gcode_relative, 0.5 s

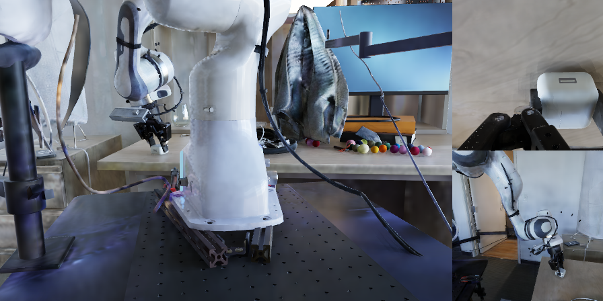R 639 122 19, 25 -22 -94, 65 76 0, 46. Camera -657 99 260, 97 -15 -20, -16 -99 -2

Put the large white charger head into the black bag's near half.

G91 G1 X0.1 Y-6.7 Z36.7 A0.0 B0.0 C0.0 S5.7
